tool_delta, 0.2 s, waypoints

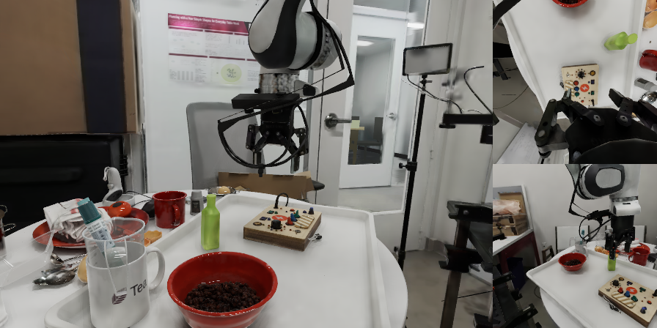R 69 137 665, -1 100 2, -86 -2 51, 84. Camera 310, 0 18 98, 100 -2 0

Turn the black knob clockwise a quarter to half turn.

R504489486503501503499
